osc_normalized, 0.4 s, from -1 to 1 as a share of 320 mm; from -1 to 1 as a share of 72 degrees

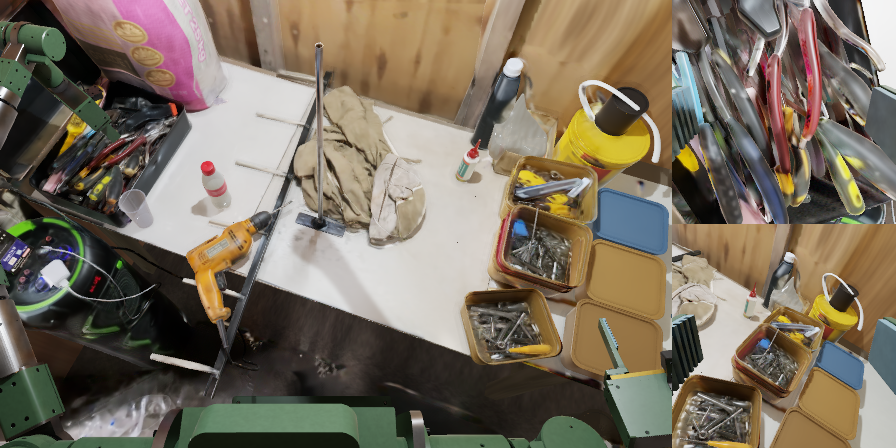R 181 -478 418, 94 -3 -35, 9 -94 32, 86. L 700 476 178, 11 -8 -99, -65 -76 -1, 86. Camera 36 -49 1034, 43 -2 -90, 0 -100 2

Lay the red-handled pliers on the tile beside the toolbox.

[0.000, 0.000, 0.000, 0.000, 0.000, 0.000, -1.00, 0.022, 0.005, -0.119, 0.013, 0.023, -0.005, -1.00]
